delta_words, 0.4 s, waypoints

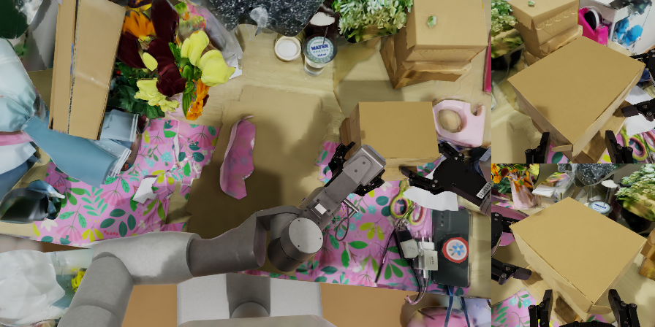R 340 802 208, -63 47 62, 70 0 72, 69. L 232 802 205, 63 47 62, 71 -1 -71, 68. Camera 973, 0 97 24, 100 0 0

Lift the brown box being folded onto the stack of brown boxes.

R right 2 near 1 tipaway 0 open 1 L left 1 down 1 near 1 tipaway 0 open 2
